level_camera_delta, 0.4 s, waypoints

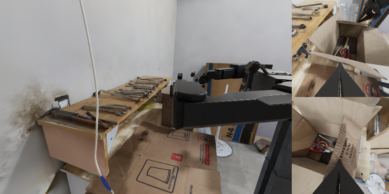R 369 305 1087, -66 74 9, 13 0 99, 0. L 196 268 826, 13 57 81, 99 2 -17, 0. Camera 529, 0 32 95, 100 0 0

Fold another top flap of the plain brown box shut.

R473539480498496494500 L549527566474506504500
